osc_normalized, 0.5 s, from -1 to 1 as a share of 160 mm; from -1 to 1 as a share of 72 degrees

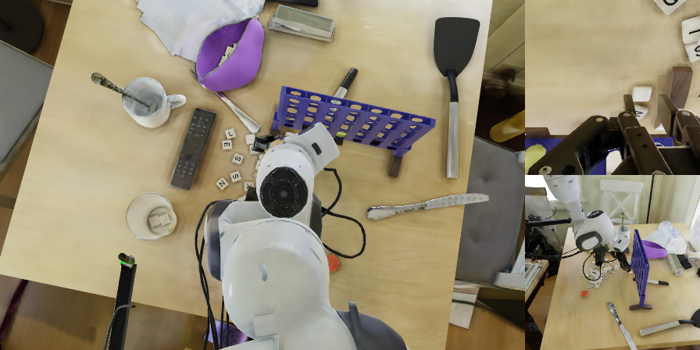R 542 273 37, 44 9 -89, -20 98 1, 28. Camera 297 236 1051, 16 6 -99, 39 -92 1

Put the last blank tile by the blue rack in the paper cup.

[0.001, 0.002, 0.005, 0.000, 0.000, 0.000, 0.36]
